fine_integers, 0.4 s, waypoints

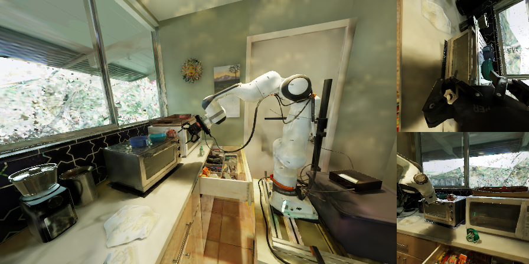R 615 42 280, 71 50 -49, 58 -2 82, 88. Camera 206 763 503, 36 -91 -22, -93 -36 -5
61519,4195,27985,15144,19685,13863,8782

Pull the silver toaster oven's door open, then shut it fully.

61811,4209,28169,15139,19625,13888,8818
